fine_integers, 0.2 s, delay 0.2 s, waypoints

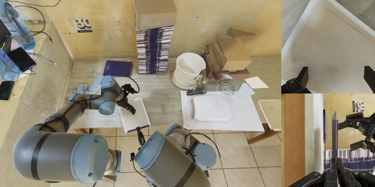R 197 12 38, 96 28 2, -2 0 100, 3. L 315 68 69, -8 -31 -95, -66 -69 29, 87. Camera -132 14 1024, 51 -2 -86, -2 -100 1
19748,1216,3830,10516,13996,14179,330,31490,6825,6867,26206,-10205,549,8715

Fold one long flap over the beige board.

19786,774,5167,10579,13936,14130,0,30414,6326,8697,26001,-8395,596,8700
